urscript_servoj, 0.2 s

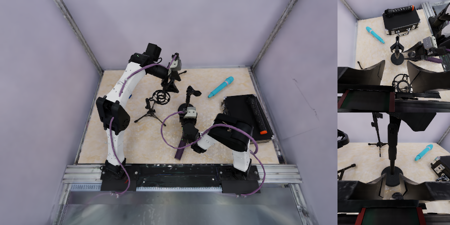R joints 59 113 33 78 62 0, 324 -61 92, 100 -6 -4, -6 -100 3, 39. L joints -24 122 127 -65 57 58, 392 -4 256, -10 -88 -47, -99 13 -4, 73. Camera -109 18 862, 49 4 -87, 1 -100 -4
servoj([1.0240, 1.9686, 0.5687, 1.3633, 1.0878, 0.0023]) # right
rq_move(143) # right
servoj([-0.4194, 2.1241, 2.2196, -1.1259, 0.9915, 1.0124]) # left
rq_move(48) # left

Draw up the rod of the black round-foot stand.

servoj([-0.4194, 2.1684, 2.2415, -1.1455, 1.0568, 1.0139]) # left
rq_move(47) # left
